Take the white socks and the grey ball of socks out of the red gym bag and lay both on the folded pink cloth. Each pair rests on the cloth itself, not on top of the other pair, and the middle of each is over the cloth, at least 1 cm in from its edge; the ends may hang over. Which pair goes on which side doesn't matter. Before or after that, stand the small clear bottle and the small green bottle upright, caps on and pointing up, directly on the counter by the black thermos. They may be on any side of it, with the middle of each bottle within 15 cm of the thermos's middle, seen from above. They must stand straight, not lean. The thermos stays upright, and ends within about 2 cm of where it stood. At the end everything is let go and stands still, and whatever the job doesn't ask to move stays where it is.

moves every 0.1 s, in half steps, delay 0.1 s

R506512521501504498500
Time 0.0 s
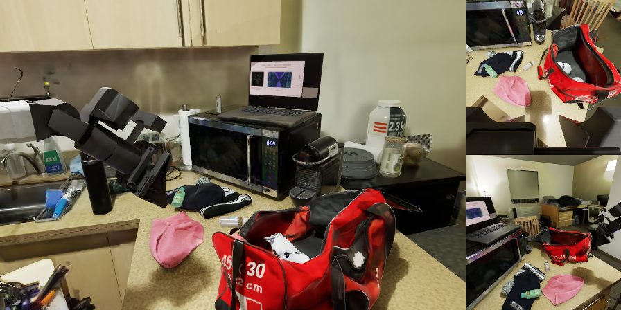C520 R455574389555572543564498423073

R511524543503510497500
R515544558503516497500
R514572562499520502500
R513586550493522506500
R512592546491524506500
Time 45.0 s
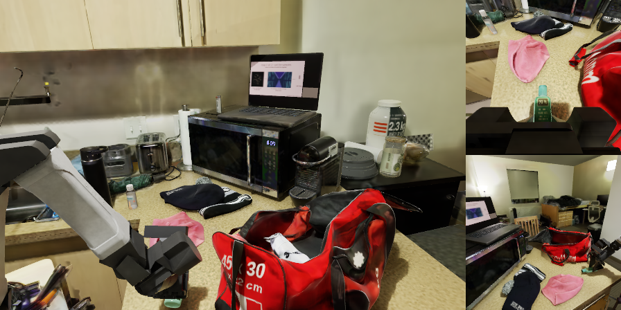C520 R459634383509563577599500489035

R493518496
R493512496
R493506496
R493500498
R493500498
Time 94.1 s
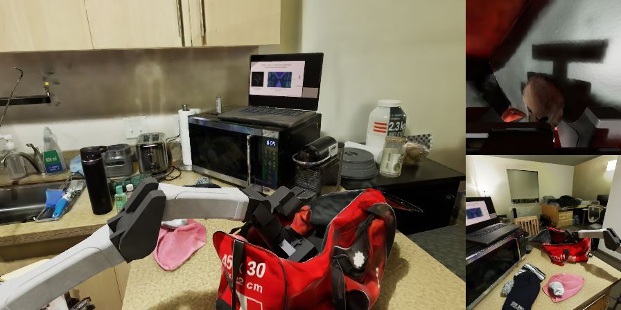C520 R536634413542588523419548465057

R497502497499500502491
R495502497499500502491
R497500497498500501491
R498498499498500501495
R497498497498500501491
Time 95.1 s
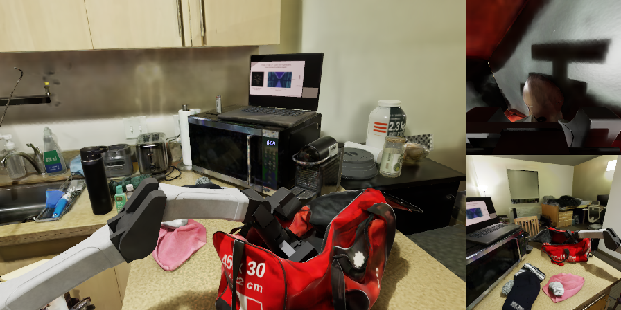C520 R536634412542588522418547466045

R523390477494522477500
R529362478495526472500
R535338485498526468500
R531350498503518470500
R530334503505516465500
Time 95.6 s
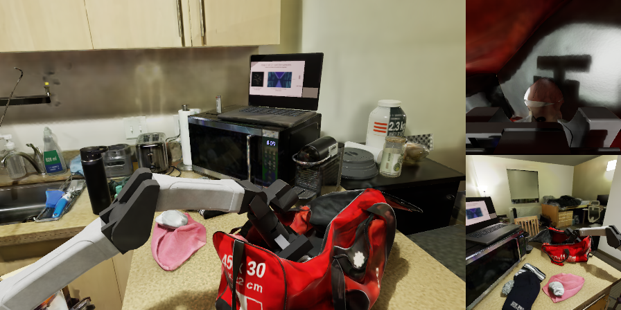C520 R537628406548588507417548472044

R525352510507510471500
R522336505506512469500
R521352509509508471500
R515328509508504467500
R512340513511500470500
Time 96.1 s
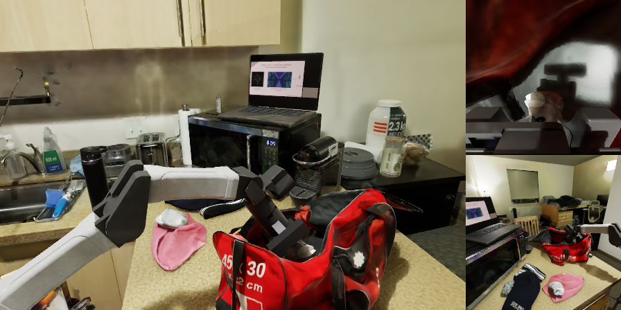C520 R539619403554584500418552475044

R508360514510500475500
R496358509506498476500
R471352508502484477500
R471362508503484479500
R462338512504474476500
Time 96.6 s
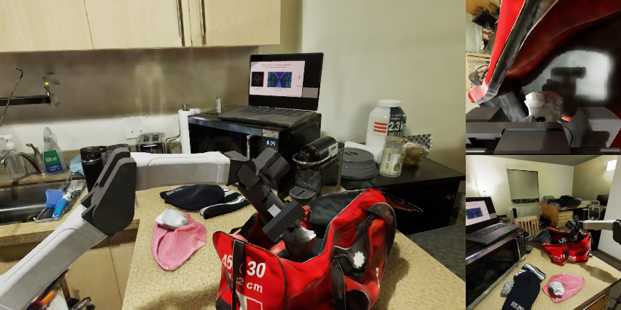C520 R537607402558581499422556474044

R477360516507478478500
R456374520504468482500
R438386524503458487500
R443398525503462489500
R437394537505456488500
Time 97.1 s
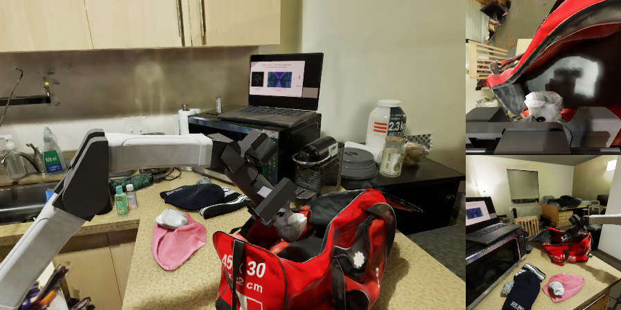C520 R530596401560580504427557461044

R426394542506454490500
R433404538506458490500
R425408546506458492500
R418416550504456493500
R418424550503458495500
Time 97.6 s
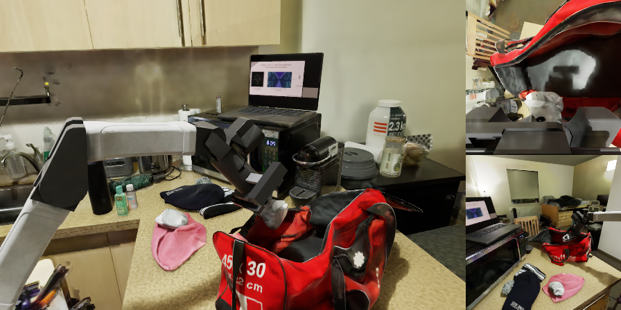C520 R518590406556582514436554445044

R415426555505458495500
R416428557504460493500
R414432558505462495500
R413436562505462495500
R415440562505464497500
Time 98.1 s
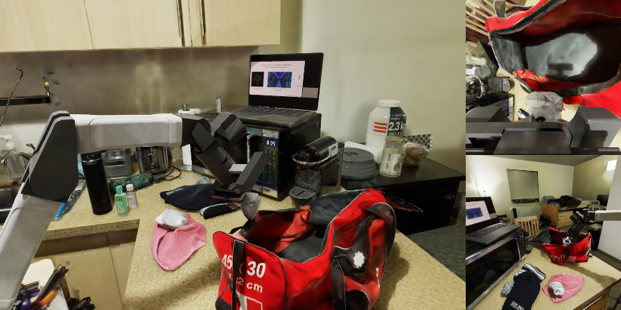C520 R503590416547586521447547430044

R414444560505464497500
R439440545509474494500
R439442543511472495500
R430448541508470498500
R417454547506466500500
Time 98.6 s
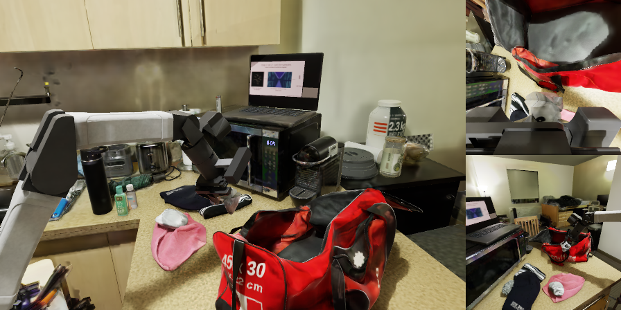C520 R490592424539589525457541420044

R437448543510472497500
R434454540512470499500
R431464535511468501500
R426470534509466504500
R416474536512462507500
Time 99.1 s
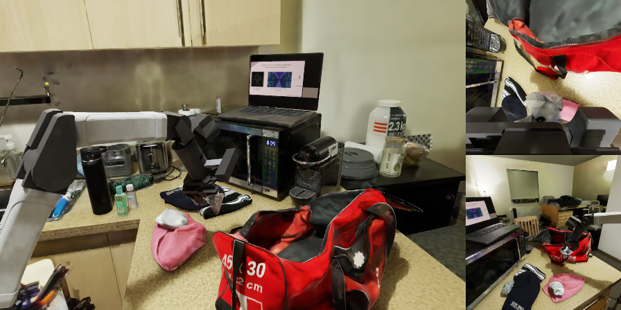C520 R477595430529592527468536412044

R412480534513458509500
R424480524513464509500
R428480523515462509500
R427488521515462509500
R431488520517464508500
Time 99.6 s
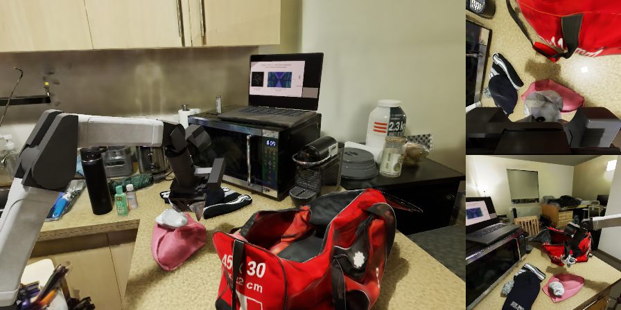C520 R461604433511595529483530406044

R438498523517466508500
R445506525519468508500
R446518522519468508500
R458504521516474504500
R470510520513482503500
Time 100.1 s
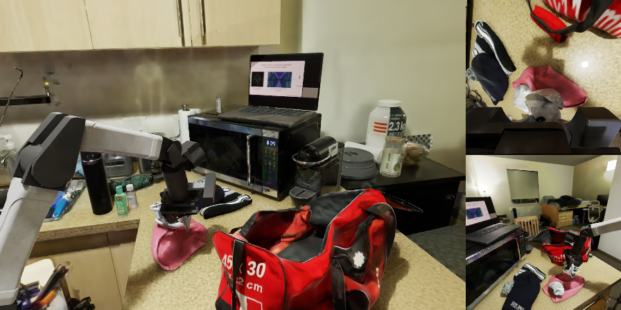C520 R451613433499595531495531405044

R485516522514486498506
R486528516511490501500
R485530514509490502500
R488514516509492502500
R490506517510492499500
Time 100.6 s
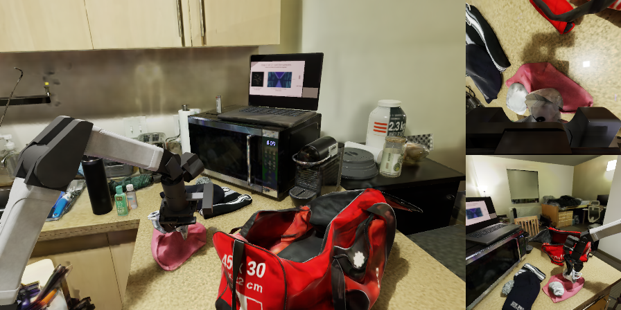C520 R449620434497595532498532405043

R493500520512492499500
R492502519510492499500
R492504517510494499500
R490506515508494500500
R489510513507494502500
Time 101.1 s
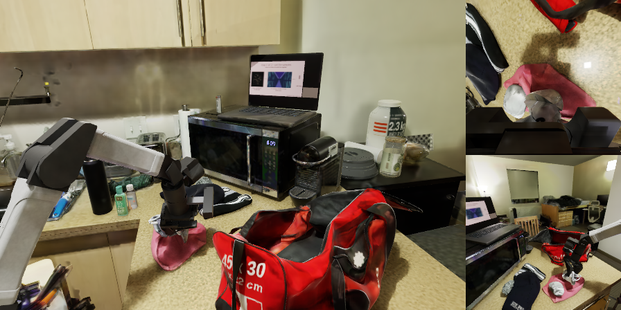C520 R449624434498594534499534406043

R490506517509494502500
R492500517508494500500
R490496515509494502500
R491494515508494500500
R490494515508494500500
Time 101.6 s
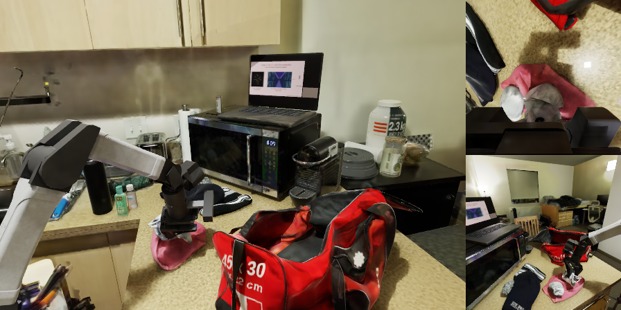C520 R449626434498594534499534406043

R491492515508494500500
R491492515508494500500
R491490513506494500500
R492492510504496501500
R496492507
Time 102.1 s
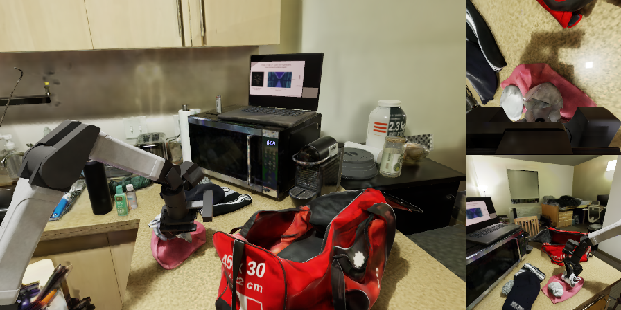C520 R448626435497594535500535406043

R500492506
R503494503
R503494503
R503494503
R505494503
R505494503
R503494503
R503494503
R505494503
R503496503
R503496503
R503494503
R505496503
R503496503
R503496503
R502496501
R502496501
hold
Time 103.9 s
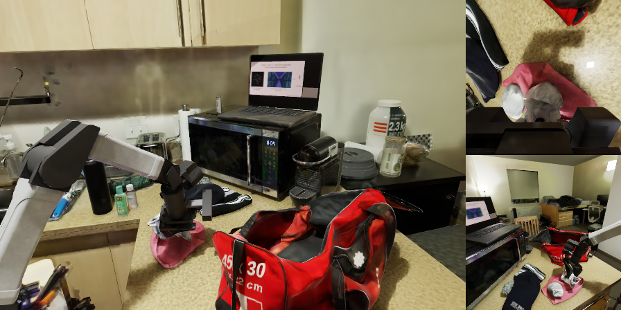C520 R448625436496593536501536407043

hold
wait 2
R500500500500500500532
R502500499500500500532
R500500500500500500521
hold
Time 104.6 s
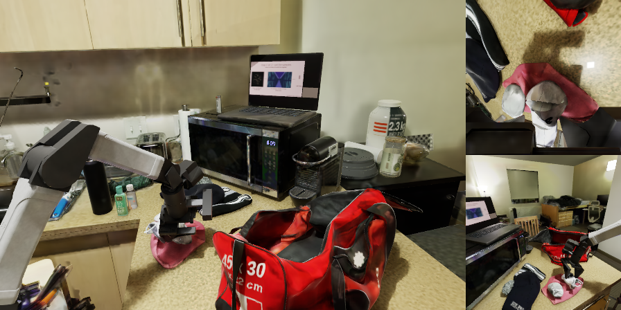C520 R448625436496593537501537407075

hold
hold
R494478491
R488454487
R480416478499498498500
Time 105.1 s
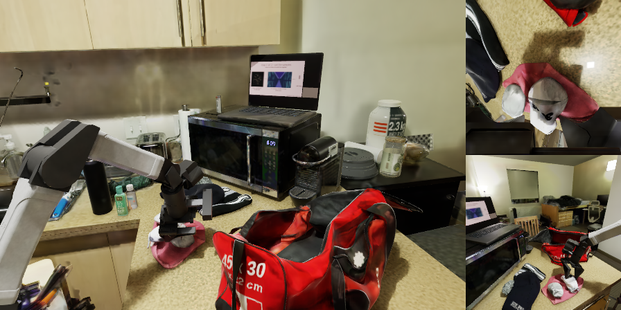C520 R447625435496593536501536407075

R480378478505496495500
R490378494509484481500
R503396510511472470500
R505432511505464465500
R505456505501460465500
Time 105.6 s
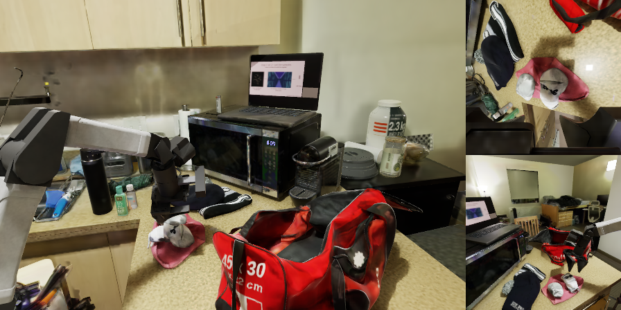C520 R444606435499592538514538408075

R509466504499460463500
R512464505500460461500
R515466509500460461500
R514468507500460461500
R517468508500460461500
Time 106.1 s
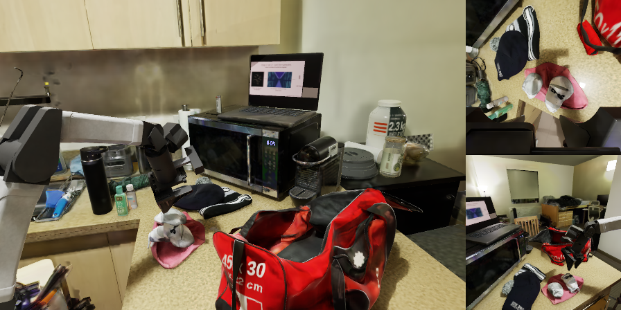C520 R444601438508591540544533416075

R519470509500460461500
R520468511502458460500
R520468513502458460500
R518470514502458460500
R519470516501458458500
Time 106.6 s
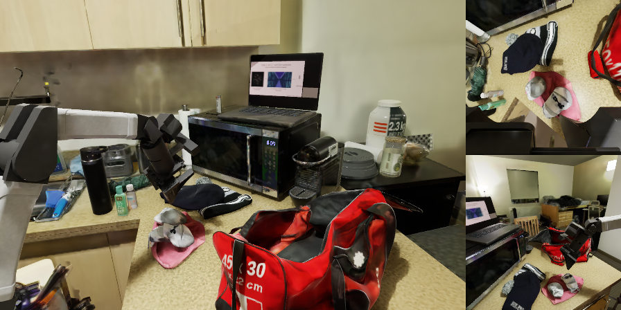C520 R445598440515588545567524430075

R518468514501460458500
R518466514501460458500
R520462513502460460500
R520460513502460460500
R517464508502470468500
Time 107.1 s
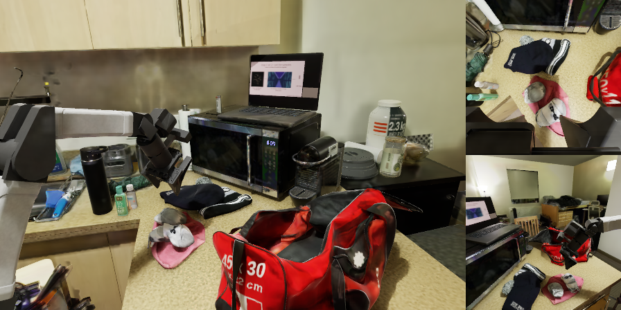C520 R447596444521583551588507453075

R511470501503482479500
R508474498503492487500
R505474497504496491500
R505474495502498493500
R503474495502500493500
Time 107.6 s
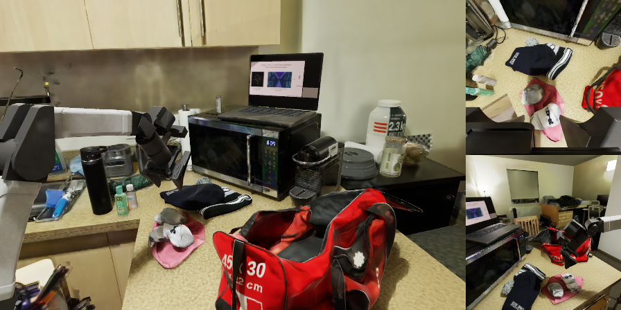C520 R447595445522582553592501460075

R503478497502500493500
R501486498
R499496498
hold
R500504500
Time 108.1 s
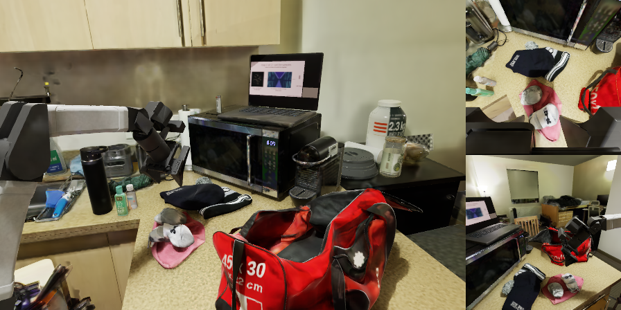C520 R448592444525581554592498461075

R498504501
R498504501
R498504501
R500504500
R500504500
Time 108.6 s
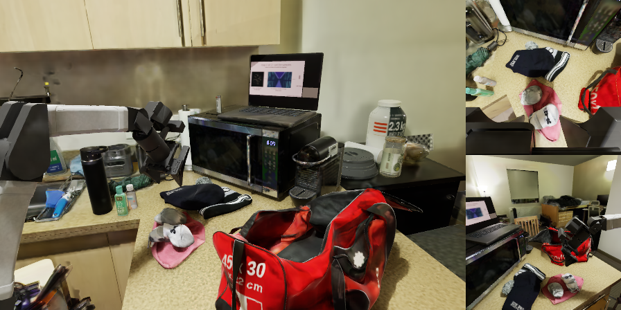C520 R448592445525581554592498461075

R500504500
hold
hold
hold
hold
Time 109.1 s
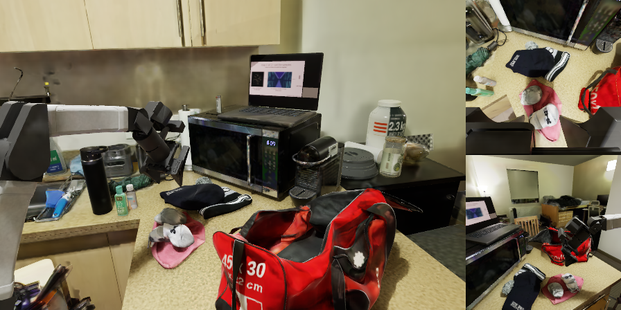C520 R448592445525581554592498461075

hold
hold
hold
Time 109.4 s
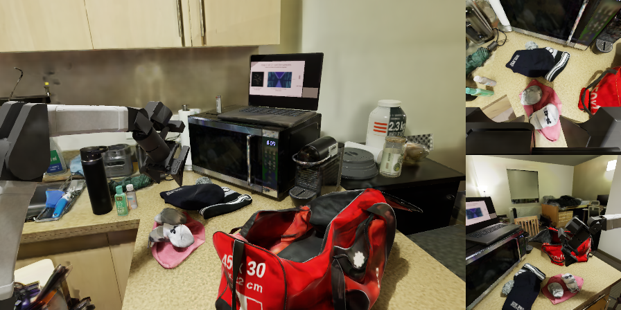C520 R448592445525581554592498461075

hold
hold
hold
hold
hold
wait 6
done
